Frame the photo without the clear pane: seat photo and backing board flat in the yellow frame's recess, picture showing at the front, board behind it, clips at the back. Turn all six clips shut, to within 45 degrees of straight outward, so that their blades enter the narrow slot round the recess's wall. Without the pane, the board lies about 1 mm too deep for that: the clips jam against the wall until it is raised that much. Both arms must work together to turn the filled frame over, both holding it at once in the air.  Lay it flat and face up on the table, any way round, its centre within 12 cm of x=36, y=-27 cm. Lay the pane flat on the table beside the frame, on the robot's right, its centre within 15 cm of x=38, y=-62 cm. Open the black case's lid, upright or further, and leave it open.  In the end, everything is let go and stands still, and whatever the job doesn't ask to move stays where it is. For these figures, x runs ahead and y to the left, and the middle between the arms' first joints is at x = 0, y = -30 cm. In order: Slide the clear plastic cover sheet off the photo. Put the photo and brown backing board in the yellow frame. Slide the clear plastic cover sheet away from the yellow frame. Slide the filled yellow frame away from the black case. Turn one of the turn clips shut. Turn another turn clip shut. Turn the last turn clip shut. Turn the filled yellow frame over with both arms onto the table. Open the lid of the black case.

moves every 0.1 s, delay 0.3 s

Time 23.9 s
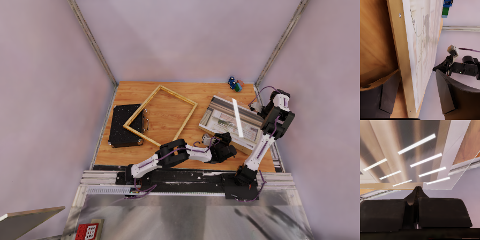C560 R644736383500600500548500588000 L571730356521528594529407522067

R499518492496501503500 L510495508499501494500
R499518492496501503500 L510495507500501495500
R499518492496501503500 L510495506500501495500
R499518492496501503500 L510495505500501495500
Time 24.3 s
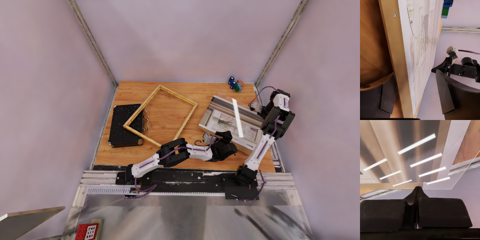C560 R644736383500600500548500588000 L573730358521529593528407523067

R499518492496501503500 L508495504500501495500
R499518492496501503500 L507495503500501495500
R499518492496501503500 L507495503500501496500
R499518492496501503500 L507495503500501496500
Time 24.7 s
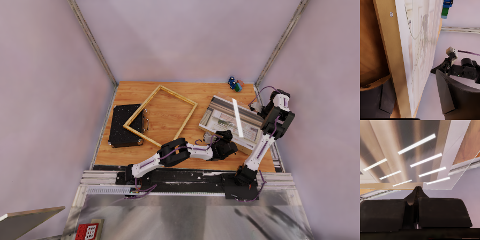C560 R644736383500600500548500588000 L574730359521529593527406523067

R499518492496501503500 L506495503500501496500
R499518492496501503500 L505495502500501496500
R499518492496501503500 L504495501500501497500
R499518492496501503500 L504495500501500497500
R499518492496501503500 L503495500
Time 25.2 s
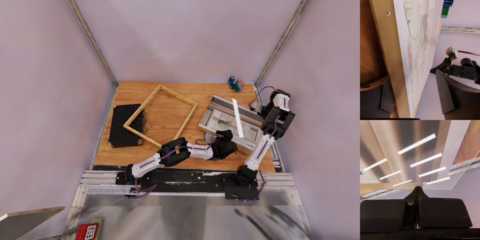C560 R644736383500600500548500588000 L574730360521529593526406523067

R499518492496501503500 L503495500
R499518492496501503500 L502495500
R499518492496501503500 L501495500
R499518492496501503500 L501495500
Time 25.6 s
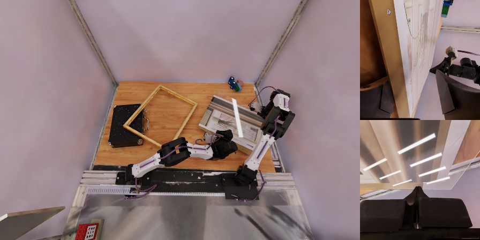C560 R644736383500600500548500588000 L575730360522529593525406523067

R498518493496501503500 L501495500
R498518493496501503500 L501495500
R499518492496501503500 L501496500
R499518492496501503500 L501496500
R498518492496501503500 L501496501
R498518492496501503500 L500496501
R498518492496501503500 L500497501
R498518492496501503500 L500497500
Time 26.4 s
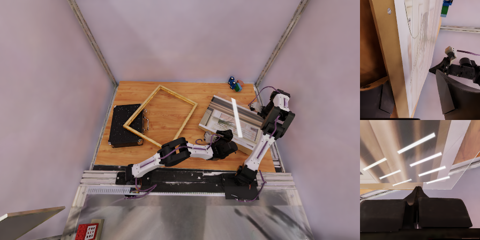C560 R644736383500600500548500588000 L575729360522529593524406523067

R498518492496501503500 L500498500
R498517492496501503500 L500498501
R498517492496501503500 L499498501
R498517492496501503500 L499498501
R498517492496501503500
R498517492496501503500
R498517492496501503500
R498517492496501503500 L496502501500502500490
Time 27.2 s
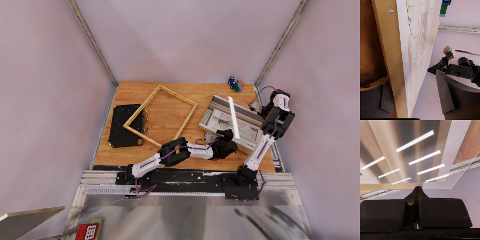C560 R645736383500600500548500588000 L576728360523528593523405523067

R498517493496501503500 L494504502499504499490
R498517492496501503500 L492506499499504500460
R498516492496501503500 L491508497499504501460
R498499493496501503500 L494503496498504502460
R497481493496500503500 L497497496499504501473
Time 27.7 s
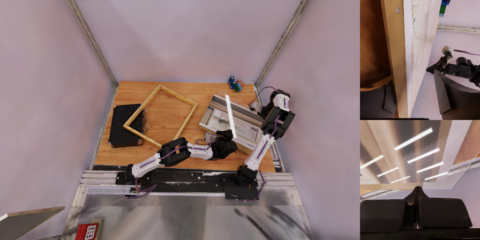C560 R645737383500600500548500588000 L575729360523527593521405522055

R493466491497500503500 L498496497498504501479
R486459488496500503500 L496501496497504504486
R478449486503508507500 L493513495496505508491
R473438488510516509500 L493519494495505509493
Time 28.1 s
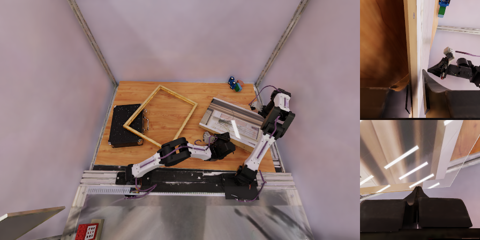C560 R645734383500600500548500588000 L575728361524524594517404520013

R465427492517523511500 L493518494498504508493
R461418494522528512500 L494517495501504506493
R454417498523530513500 L496515495504503504493
R449422501523530515500 L497511496506503503493
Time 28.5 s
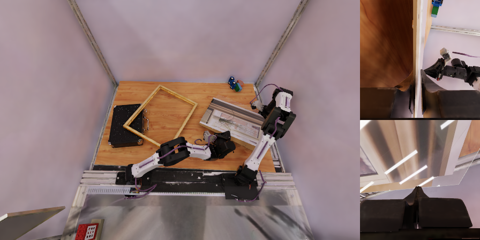C560 R641729379494600498553505584000 L575724361525522594514403519008

R445428504522529515500 L499505496507502501494
R442431506522528515500 L500501497508501500494
R440431509521526514500 L501496497509501499495
R438430513522525513500 L502490499510501497495
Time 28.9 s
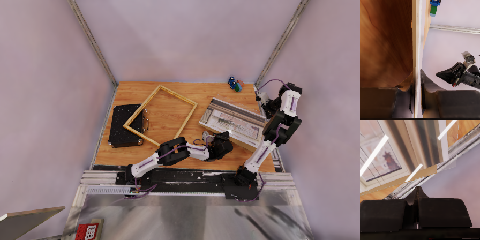C560 R633712377488598516571497570000 L573725361527520594514402516007

R438430515522523512500 L501484498511500495495
R439432514522523512500 L500478497511499494496
R455446512518517510500 L499473495510499493496
R471461510514511507500 L499466493510498491496
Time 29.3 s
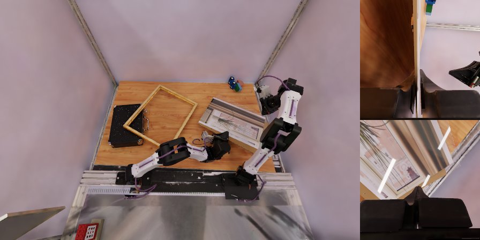C560 R619698376484593533587498550000 L573724361529514595514402511006

R485473508510507505500 L500467494508498490496
R491480506508504503500 L502467494507497490496
R492480505507502502500 L503467495506497489496
R492480505508501501500 L503468496505497488496
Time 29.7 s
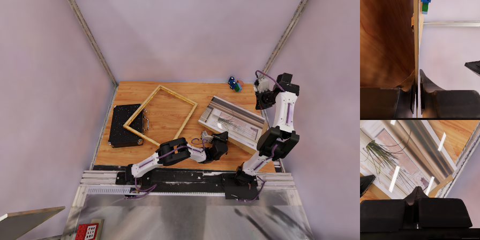C560 R606685378484587547594499534000 L572723360531509595517401504005

R493481504507500501500 L503468496504497488496
R495482503507500500500 L503469496504497488496
R496486502505499500500 L503470497504497488496
R498491502503499499500 L503470499503498487496
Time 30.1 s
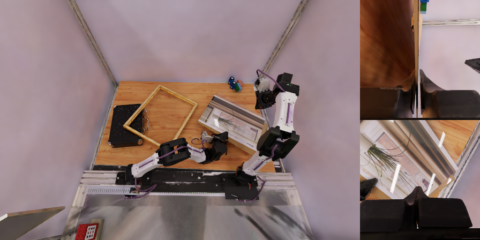C560 R605685379484586548595501530000 L571723359531507595518402502005

R499496502 L502472502503498488496
R500499502 L502475504502499488496
L502477504502499489496
R502501501 L502480503501499491496
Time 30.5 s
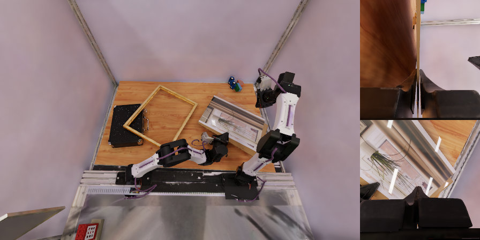C560 R604681379483583553595500530000 L572722358530505595518402500005

R502502501 L502483503501500493496
R502502500 L502487502500500495496
R501503500 L502489502500500496496
R501504500 L503491501500501497496
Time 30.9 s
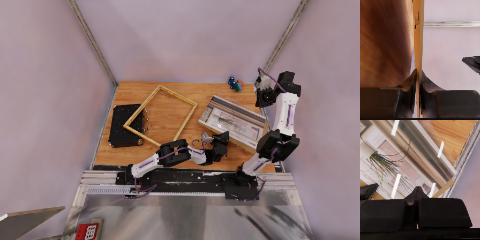C560 R604680379484583553595499530000 L572718358529502596512401499006

R501504500 L503492501
R501504500 L503494500
R501504500 L502496499
R501503500 L502499499
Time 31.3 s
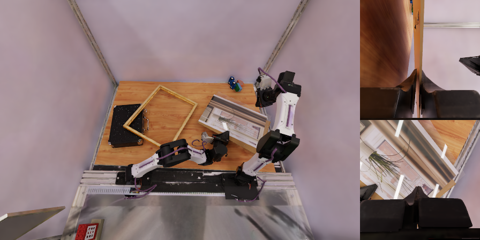C560 R604680380484583554595499530000 L572717358528501596510401498006

R501503499 L501502499
R501502499 L501503499
L501503499
L501503499
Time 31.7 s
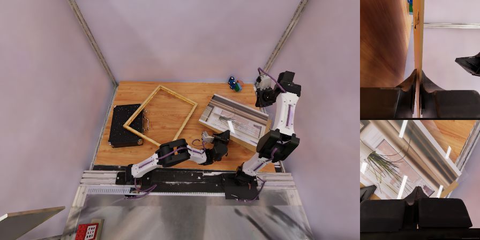C560 R604680380484583553595499530000 L572715358528501596508400498006

L501503500
L500503500
L500503500
L500503500
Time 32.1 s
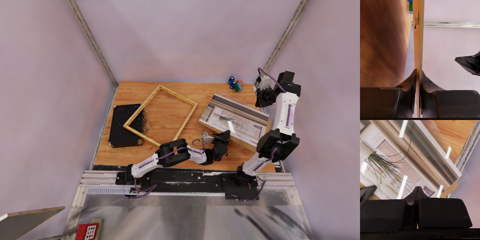C560 R604680380483583553595500530000 L572715358529501596508400498006

L499503500
L486504500502502499496
L473505501505504497496
L468505504505508498496
L471503509504511499496
L480496512503513499496
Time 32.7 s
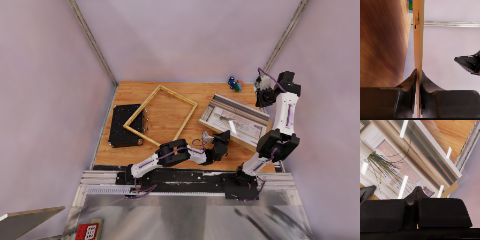C560 R604680380484583553595499530000 L572714358530500595507400498006

L487490510503516497496
L492489505502518497496
L494492501502520498496
L495497501502521500496
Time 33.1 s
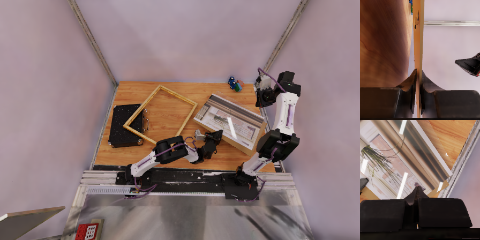C560 R604680380484583553595499530000 L562718361537499593506400496006

L496499502502520500496
L497500503502520500496
L499499503502520500496
L502497503502520499496
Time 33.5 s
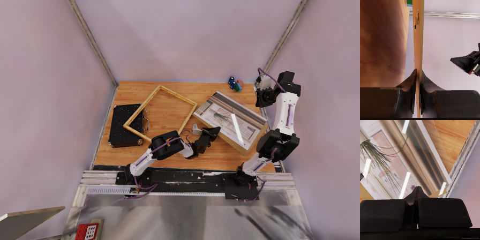C560 R604680380484583553595499530000 L560716365550498586503400496006

L504494503503521499496
L506494504503521499496
L508494506503521498496
L511495508503520498496
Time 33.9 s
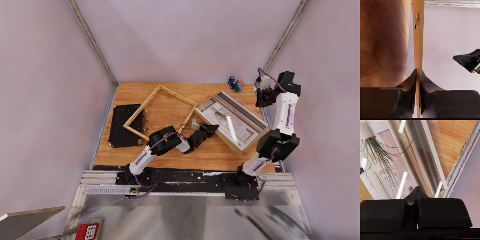C560 R604680380484583553595499530000 L559717369563500578503400497006

L513497509503521499496
L512505509502521500496
L510517508501521503496
L508529508499521505496
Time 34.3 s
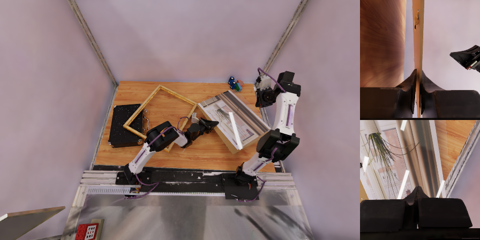C560 R604681380484583553595499530000 L559714373574497567500400496006

L507537508498520507496
L506539509498520508496
L506536509498520508496
L505534509498520508496
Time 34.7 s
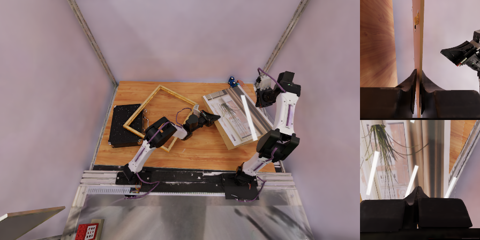C560 R604681380484583553595499530000 L561708378584491554494400493006

L505534507498518508496
L504535503498516508496
L504540499497512509496
L504543496497510511496
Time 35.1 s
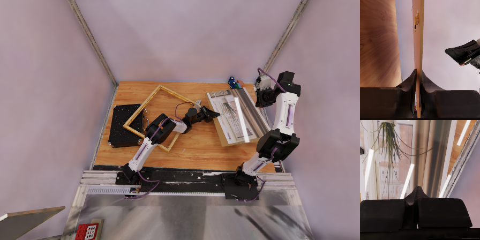C560 R604681380484583553595499530000 L562710384591494541496400494006

L503545495497508511496
L503545497497507511496
L502544500497506511496
L500541501497504510496
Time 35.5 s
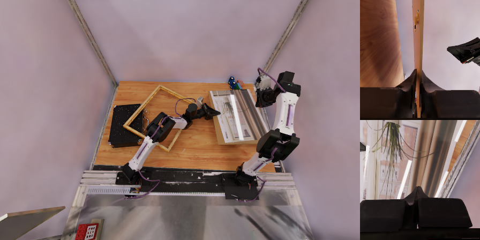C560 R604681380484583553595499530000 L563711386595496532498400494006

L499538500497503509496
L498536499497502507496
L498533498497503506496
L498532498497503505496
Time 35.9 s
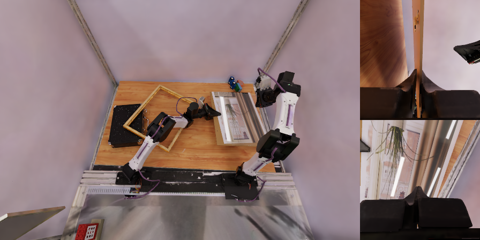C560 R604681380484583553595499530000 L564714386596501528503400494006

L499531498497503505496
L498529498497502505496
L498523497497501504496
L499511497
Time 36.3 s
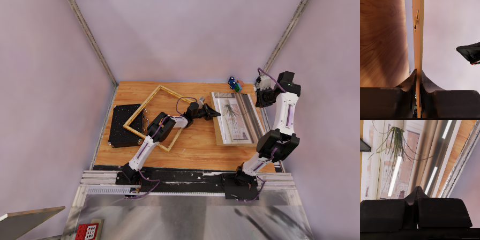C560 R604681380484583553595499530000 L564716386596502528504400494006

L500501498
L500500498
L500500498
L500500498
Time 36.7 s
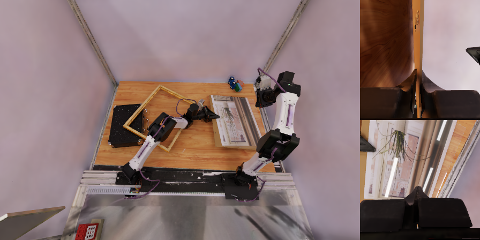C560 R604681380484583553595499530000 L564723386596507527508400496006

L500500498
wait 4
L485496499500500502496
L471492500500500503496
L468490499500500503496
L462482502500500504496
L459478504501499504496
L465479502502500504496
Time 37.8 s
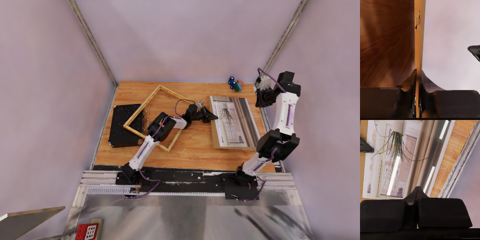C560 R604681380484583553595499530000 L560724384596508526510400497006

L463478501502500504496
L461479501503500504496
L467483498502501504496
L463481498502501504496
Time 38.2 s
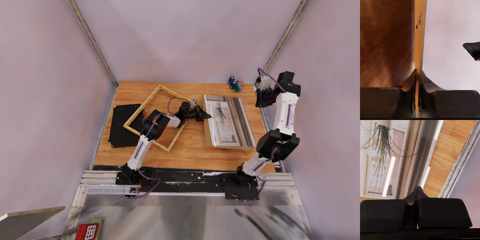C560 R604681380484583553595499530000 L549721386596512526513401499006

L461481498502501505496
L466485495502502505496
L463484496502502505496
L460485496502502505496
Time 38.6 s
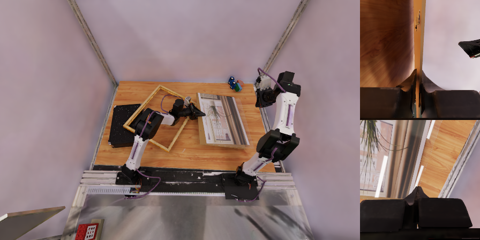C560 R604681380484583553595499530000 L538717387595515527516401498006

L465490493501502505496
L462488493500503505496
L460488493500503506496
L466490490500504505496
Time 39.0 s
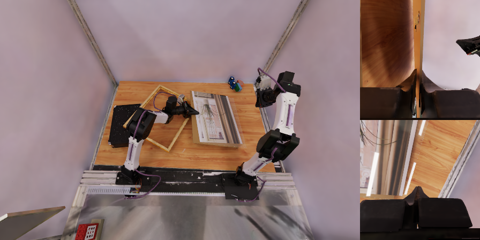C560 R604681380484583553595499530000 L527714388594518528520402497006

L462490489500504504496
L460491488500504504496
L466493486499505503496
L463492486499506503496
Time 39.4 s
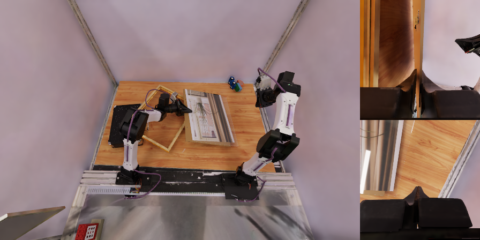C560 R604681380484583553595499530000 L516711390593522530524403497006

L461491485499506503496
L467493483498507503496
L470482480498509506496
L474472477498512510496
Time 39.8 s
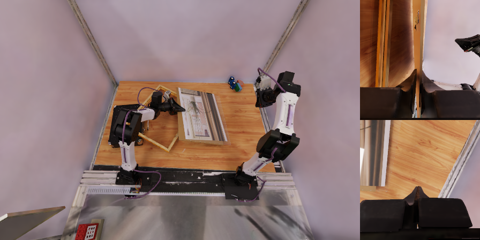C560 R604681380484583553595499530000 L505709391592524531527404496006

L482458476498515514496
L487449475498517516496
L489450471498519517496
L488458466496519519496
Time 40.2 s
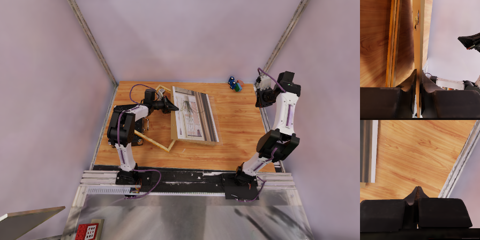C560 R604681380484583553595499530000 L495705391590531529534406494006

L480475461493520519496
L472493459490521518496
L462512457487523516496
L456522456484522514496
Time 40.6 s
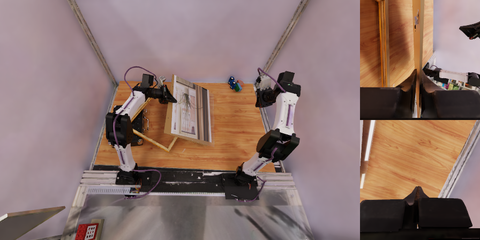C560 R604681380484583553595499530000 L493685391588542522546414479006

L458520459485519510496
L469507455489516511496
L481498452494515513496
L495494456496512513496
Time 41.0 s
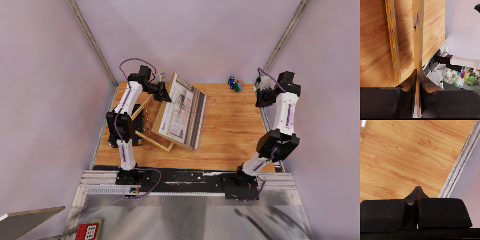C560 R604681380484583553595499530000 L484683387584554508554421470006

L503493462496509512496
L506492466497507511496
L505490471498505510496
L503491474498504509496
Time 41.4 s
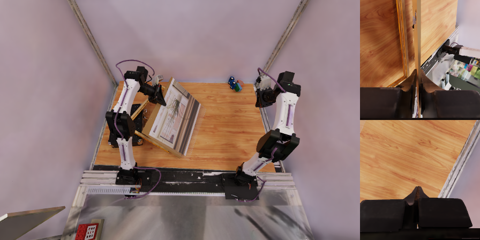C560 R604681380484583553595499530000 L478684381578562501559426467006

L502493476498503509496
L502494477497503509496
L501495478497503508496
L498496479497503507496
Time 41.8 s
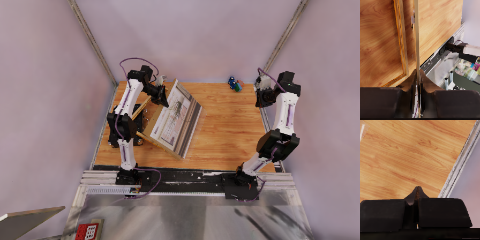C560 R604681380484583553595499530000 L481682378574567500563431464006

L496498480496503506496
L494498481496503505496
L494498481496503505496
L494498481496503505496
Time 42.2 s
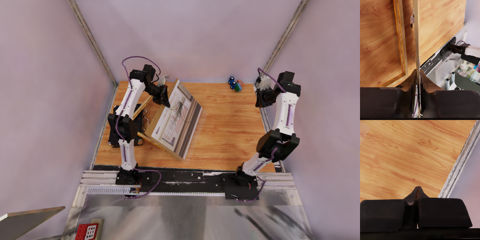C560 R604681380484583553595499530000 L483682377572570501565434463006

L494498482496503505496
L495499483496503504496
L495500485495503503496
L496501488495502501496
L498501491495501500496
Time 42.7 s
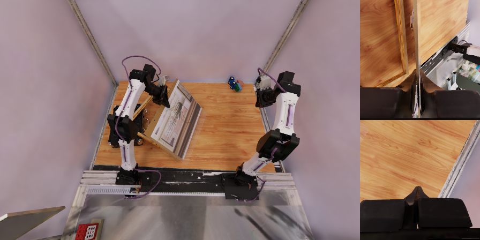C560 R604681380484583553595499530000 L483681375570572501566436462006

L500502495496500500496
L501501497497499499496
L501501498497499499496
L501501499
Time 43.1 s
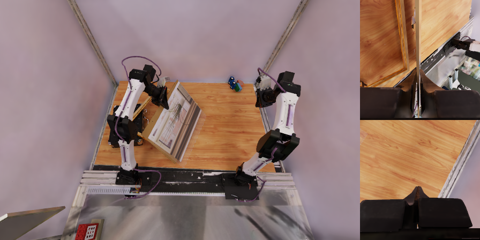C560 R604681380484583553595499530000 L481681373568573498567437461006

hold
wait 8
L502501500
L502501500
L502501500
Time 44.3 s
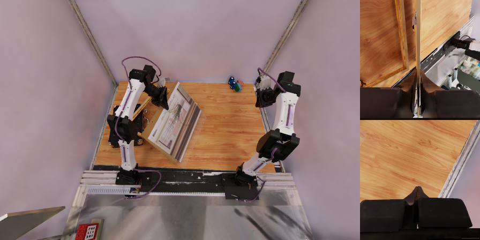C560 R604681380484583553595499530000 L481681372568573497567436462006

hold
L498502504497499494496
L494502508495499488496
L498505514493497484496
L503508520494494482496
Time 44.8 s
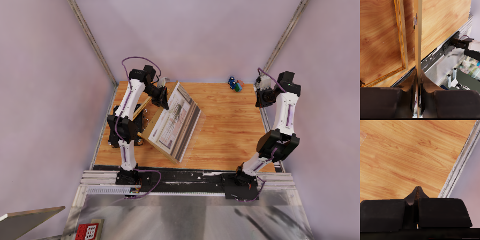C560 R604681380484583553595499530000 L481680372568573497567436463006

L516514523496491482496
L526517525498488482496
L531515526501486483496
L531509526505484484496
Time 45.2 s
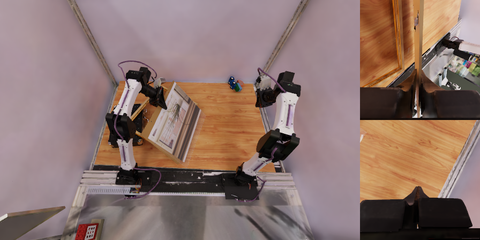C560 R604681380484583553595499530000 L479683374576565495562426474006

L530504526508484484496
L529505526508483483496
L527509527508484481496
L526511528509484481496
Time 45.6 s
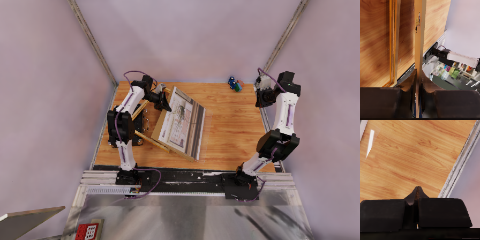C560 R604681380484583553595499530000 L486694378584554500554416490006

L530512528509485481496
L534511528510486481496
L528500525511489485496
L534497525511492487496
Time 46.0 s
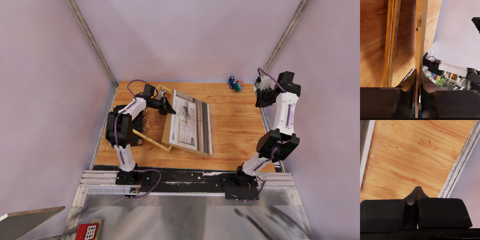C560 R604681380484583553595499530000 L492703380590542512542409500006

L538499525511493488496
L534500523511494490496
L539502519510494491496
L541501519510493492496
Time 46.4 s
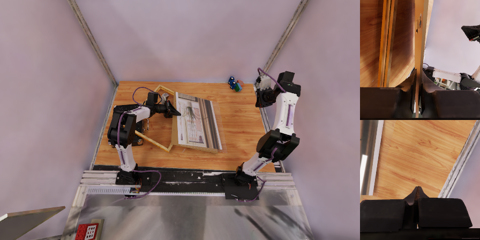C560 R604681380484583553595499530000 L500708382593530519530405503006

L535498520510492493496
L539499519510492493496
L542498520510492493496
L536496521510492494496
